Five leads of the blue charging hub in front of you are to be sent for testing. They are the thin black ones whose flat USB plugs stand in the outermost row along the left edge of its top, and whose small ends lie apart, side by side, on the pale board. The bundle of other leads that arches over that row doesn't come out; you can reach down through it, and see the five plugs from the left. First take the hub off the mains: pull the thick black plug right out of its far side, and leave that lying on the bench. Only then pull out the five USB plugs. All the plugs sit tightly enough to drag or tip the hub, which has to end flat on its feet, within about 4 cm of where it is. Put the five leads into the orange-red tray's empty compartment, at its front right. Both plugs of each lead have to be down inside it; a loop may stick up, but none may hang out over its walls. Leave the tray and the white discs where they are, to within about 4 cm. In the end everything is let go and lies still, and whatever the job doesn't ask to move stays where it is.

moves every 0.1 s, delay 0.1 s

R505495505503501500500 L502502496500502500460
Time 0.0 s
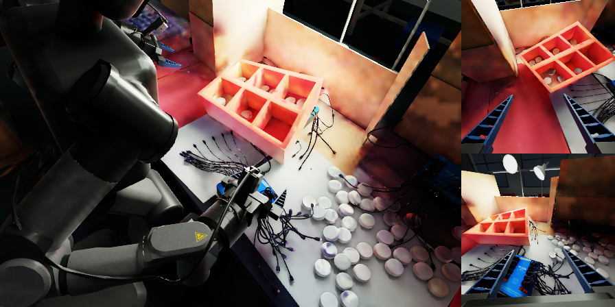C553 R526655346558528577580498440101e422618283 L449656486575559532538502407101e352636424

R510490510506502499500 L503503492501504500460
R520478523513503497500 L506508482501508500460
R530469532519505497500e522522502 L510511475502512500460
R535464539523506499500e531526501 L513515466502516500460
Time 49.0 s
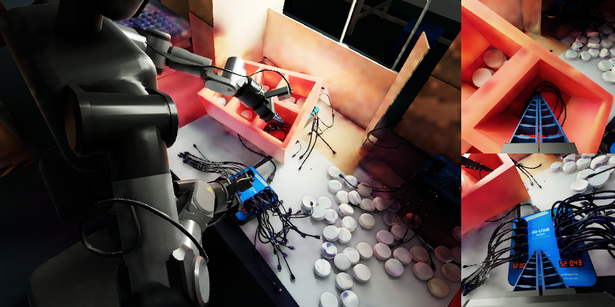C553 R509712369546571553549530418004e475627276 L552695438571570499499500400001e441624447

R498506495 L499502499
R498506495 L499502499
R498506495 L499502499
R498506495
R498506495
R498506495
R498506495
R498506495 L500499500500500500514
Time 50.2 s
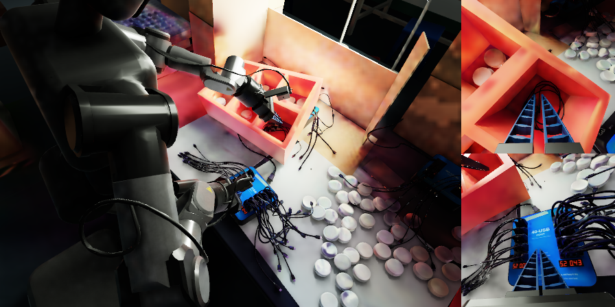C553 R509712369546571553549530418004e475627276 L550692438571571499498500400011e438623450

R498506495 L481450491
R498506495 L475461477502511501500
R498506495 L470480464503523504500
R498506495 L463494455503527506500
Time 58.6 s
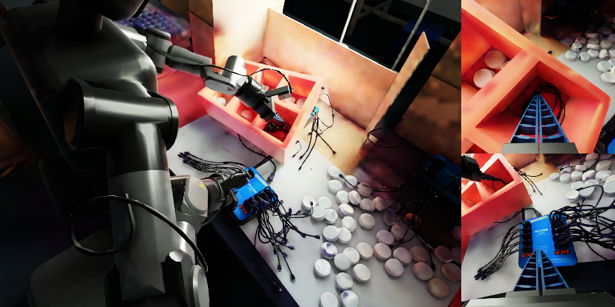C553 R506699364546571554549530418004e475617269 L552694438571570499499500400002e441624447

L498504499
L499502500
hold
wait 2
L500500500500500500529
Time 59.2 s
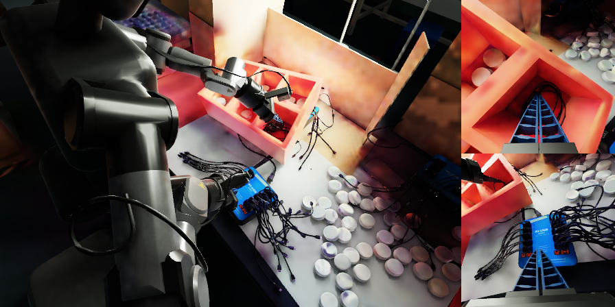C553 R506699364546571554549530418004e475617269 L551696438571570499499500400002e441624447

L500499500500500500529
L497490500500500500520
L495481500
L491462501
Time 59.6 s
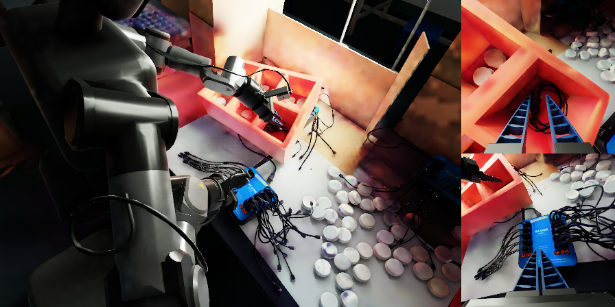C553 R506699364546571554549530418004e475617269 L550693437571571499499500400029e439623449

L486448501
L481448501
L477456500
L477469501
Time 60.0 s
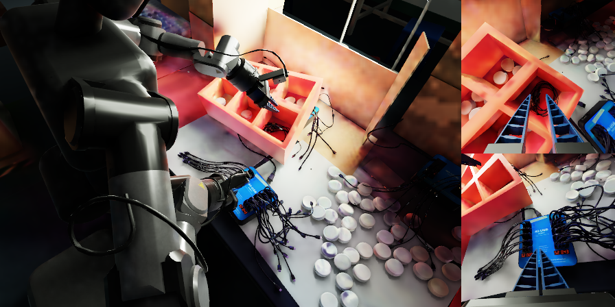C553 R506699364546571554549530418004e475617269 L543675438571571499499500400029e433620459

L480476501
L486485500
L491490500
L496495501
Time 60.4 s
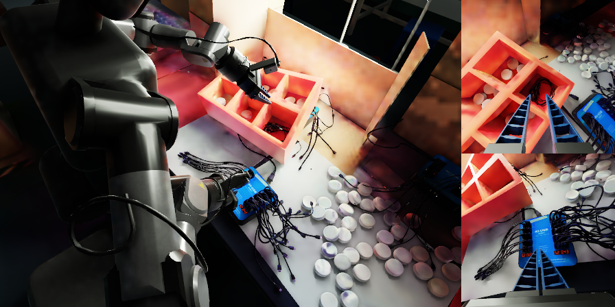C553 R506699364546571554549530418004e475617269 L536667438571571499499500400029e428617464

L499498501
hold
hold
hold
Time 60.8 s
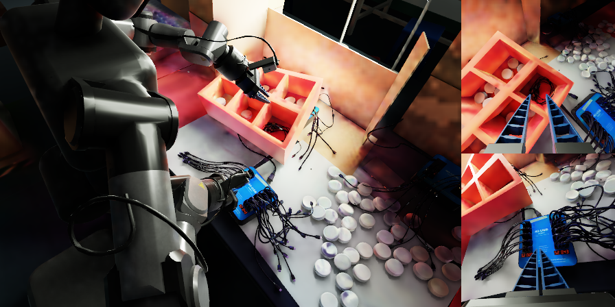C553 R506699364546571554549530418004e475617269 L536666438571571499499500400029e427617465

hold
hold
hold
hold
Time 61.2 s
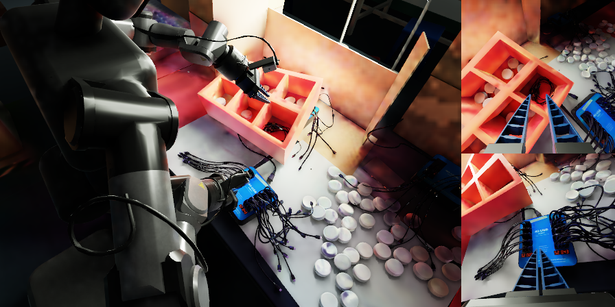C553 R506699364546571554549530418004e475617269 L536666438571571499499500400029e427617465

hold
hold
hold
hold
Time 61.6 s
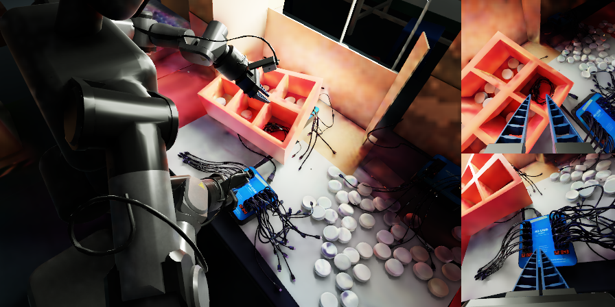C553 R506699364546571554549530418004e475617269 L536666438571571499499500400029e427617465

hold
hold
hold
hold
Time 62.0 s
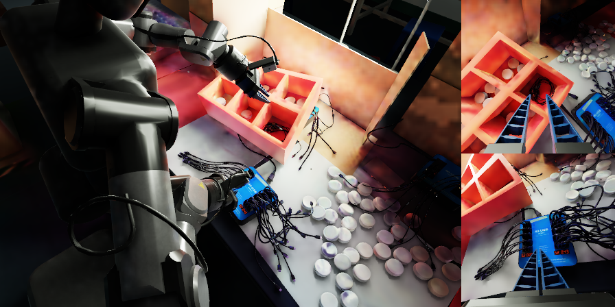C553 R506699364546571554549530418004e475617269 L536666438571571499499500400029e427617465

done
